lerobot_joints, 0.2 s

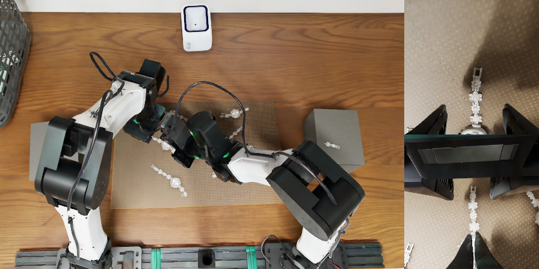R joints 42 107 45 24 -16 -11, 301 88 51, 38 70 -60, 88 -48 0, 2. L joints -18 113 75 -53 0 -79, 332 142 38, -1 1 -100, 87 -48 -1, 43. Camera -8 32 903, 36 -4 -93, -3 -100 3
{"right_j1.pos": 42.2, "right_j2.pos": 107.2, "right_j3.pos": 44.8, "right_j4.pos": 24.2, "right_j5.pos": -15.5, "right_j6.pos": -11.3, "right_grip.pos": 2, "left_j1.pos": -18.3, "left_j2.pos": 112.8, "left_j3.pos": 75.5, "left_j4.pos": -53.5, "left_j5.pos": 0.4, "left_j6.pos": -78.7, "left_grip.pos": 44}

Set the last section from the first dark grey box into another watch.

{"right_j1.pos": 39.6, "right_j2.pos": 98.2, "right_j3.pos": 42.0, "right_j4.pos": 17.4, "right_j5.pos": -15.8, "right_j6.pos": -11.6, "right_grip.pos": 2, "left_j1.pos": -17.5, "left_j2.pos": 112.4, "left_j3.pos": 76.6, "left_j4.pos": -54.6, "left_j5.pos": 0.4, "left_j6.pos": -76.2, "left_grip.pos": 44}
